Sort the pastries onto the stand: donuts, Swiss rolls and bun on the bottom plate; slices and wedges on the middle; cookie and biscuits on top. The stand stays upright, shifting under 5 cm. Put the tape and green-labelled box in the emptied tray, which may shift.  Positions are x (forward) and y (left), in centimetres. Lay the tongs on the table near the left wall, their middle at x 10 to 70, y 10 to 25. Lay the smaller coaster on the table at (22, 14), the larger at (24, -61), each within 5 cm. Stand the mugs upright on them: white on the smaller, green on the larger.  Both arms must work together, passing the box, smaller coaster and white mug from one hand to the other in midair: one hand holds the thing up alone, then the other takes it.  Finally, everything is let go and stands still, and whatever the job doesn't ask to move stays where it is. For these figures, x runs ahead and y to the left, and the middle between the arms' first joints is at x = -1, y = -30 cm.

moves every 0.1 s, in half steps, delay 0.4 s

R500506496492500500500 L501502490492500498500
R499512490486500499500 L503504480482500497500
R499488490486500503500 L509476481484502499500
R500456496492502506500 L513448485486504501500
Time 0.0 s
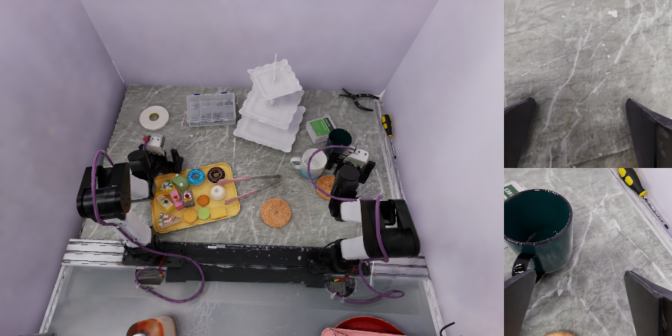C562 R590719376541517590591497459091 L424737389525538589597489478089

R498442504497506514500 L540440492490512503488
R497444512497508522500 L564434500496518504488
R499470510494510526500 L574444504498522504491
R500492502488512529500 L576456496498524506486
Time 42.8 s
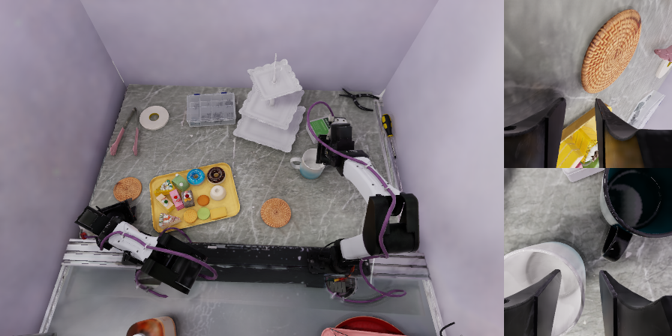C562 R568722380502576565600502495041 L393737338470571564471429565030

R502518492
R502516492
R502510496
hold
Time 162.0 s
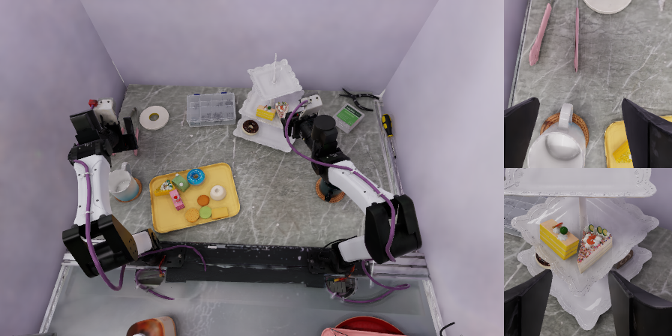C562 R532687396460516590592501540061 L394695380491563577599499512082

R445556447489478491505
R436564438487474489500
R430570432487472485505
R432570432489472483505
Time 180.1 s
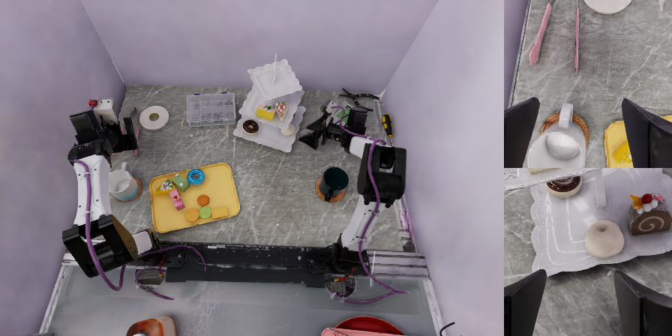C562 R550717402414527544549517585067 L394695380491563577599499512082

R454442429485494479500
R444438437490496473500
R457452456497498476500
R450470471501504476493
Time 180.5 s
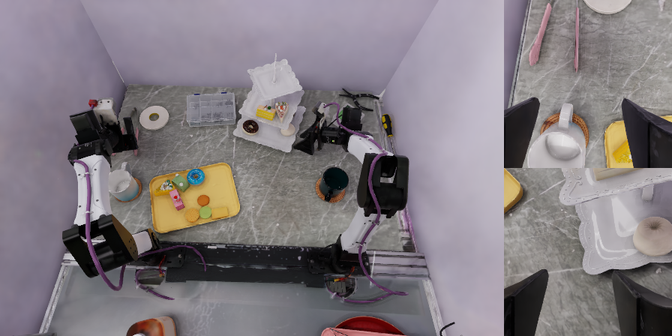C562 R542713390413537534545529584067 L394695380491563577599499512082

R445490487502512474493
R448496495505514476495
R434496496509514479500
R436496500513518481500
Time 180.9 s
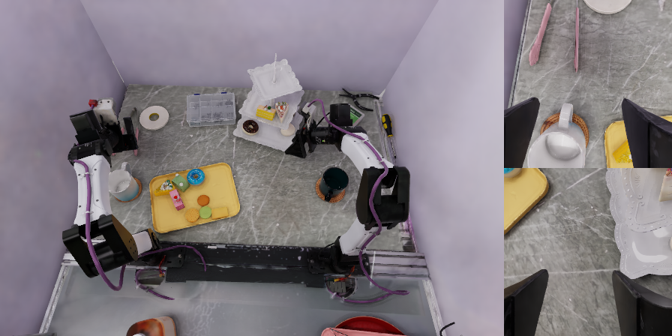C562 R533707382417548529545527585065 L394695380491563577599499512082

R430498502517520483500
R446498499515516487500
R448494497516518493500
R448490497518522495500
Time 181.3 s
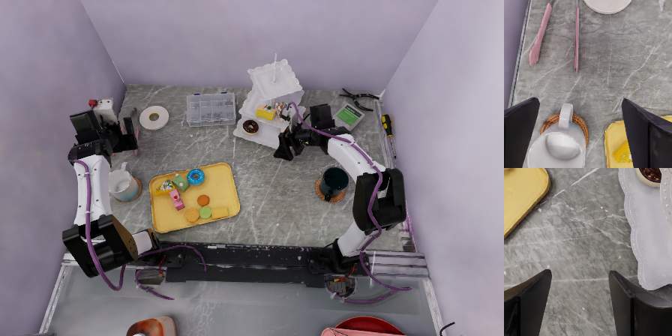C562 R522710380425559530551522583060 L394695380491563577599499512082

R431488490520522497500
R437482490520516499500
R439472490522518505494
R445470491522524507494
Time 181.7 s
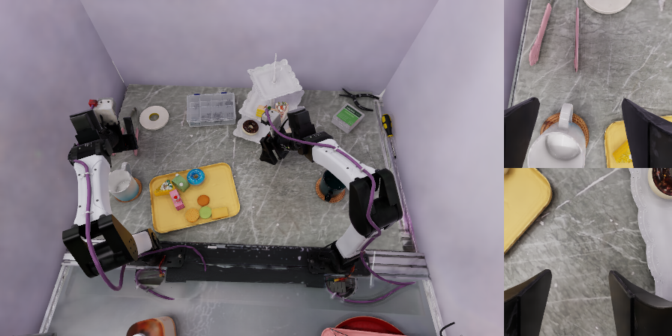C562 R512713378432564536557515581060 L394695380491563577599499512082

R435470482523526509495
R441466481521520511500
R443458481523520515500
R449456481523524519500
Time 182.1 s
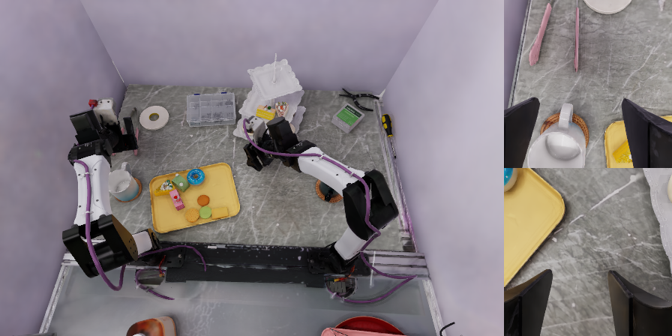C562 R501715374436564543561509579055 L394695380491563577599499512082

R442454471523526521500
R448452473521520521500
R448446473519520525500
R451444477520524527500
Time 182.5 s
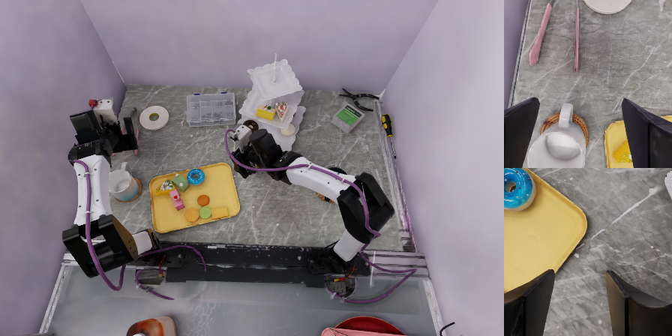C562 R490715368438561550566504575054 L394695380491563577599499512082

R444446467520526529500
R452452471517520525500
R450460475516522527500
R451470483514526527500
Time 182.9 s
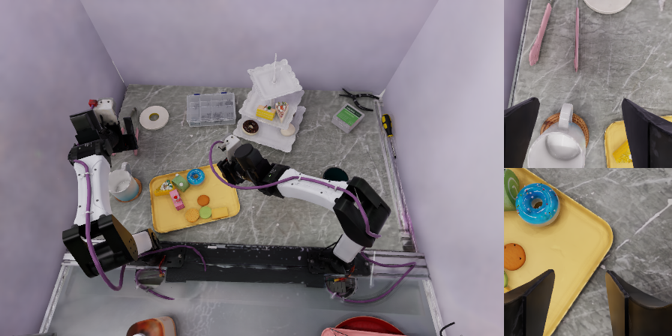C562 R480713361438554557569504572054 L394695380491563577599499512082

R439478478514528527500
R449484481509522521500
R445480485511522523500
R438466494514526527500
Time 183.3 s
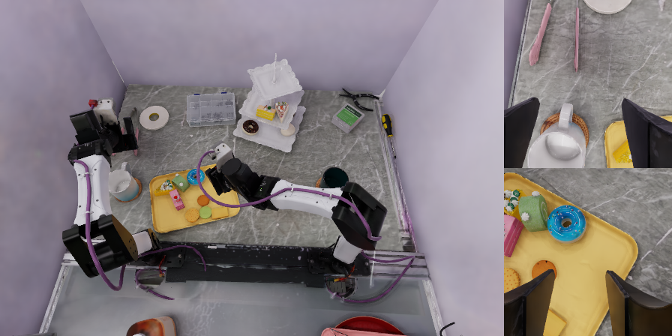C562 R471708354437545564573506568054 L394695380491563577599499512082

R419460489516526531500
R433462486512520527500
R441478485513520521500
R446488493515524517500
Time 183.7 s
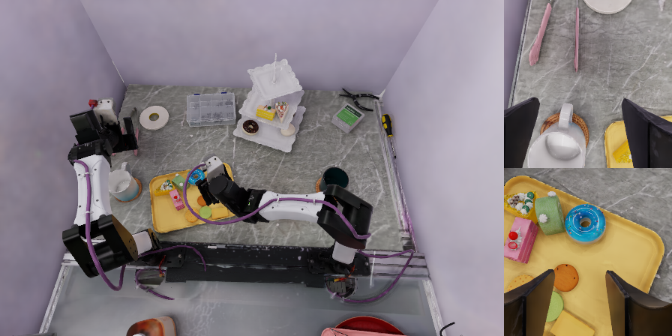C562 R463713348441541569578507563054 L394695380491563577599499512082

R433496490517526515500
R433510482517520509500
R447512487514518505500
R462504500514516505500
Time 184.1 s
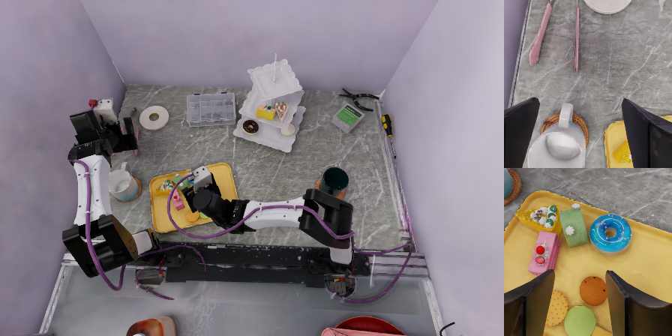C562 R453714343443535574581508558054 L394695380491563577599499512082

R471494510512516507500
R476490507512514507500
R482482505510510507500
R484482501508508508500
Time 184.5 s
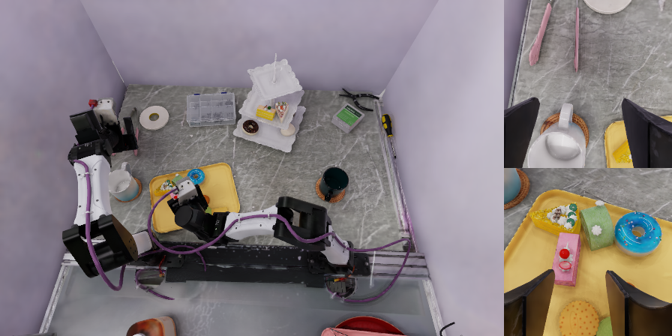C562 R443722338447532579583503555054 L394695380491563577599499512082

R484482503506506506500
R482484503506506506500
R482488501506504506500
R486494499506504504500
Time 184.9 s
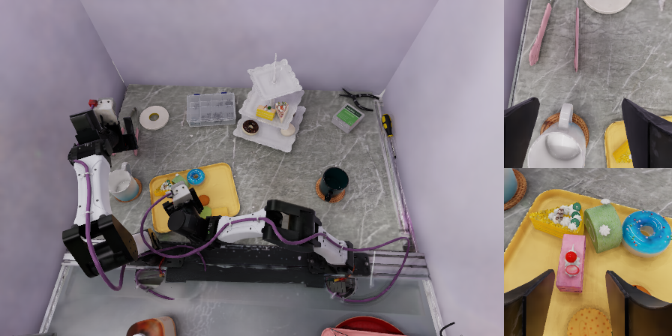C562 R440725338450530581585501552054 L394695380491563577599499512082

R486494499506504504500
R488486501506504504500
R490478503506504506500
R494474504506504506500
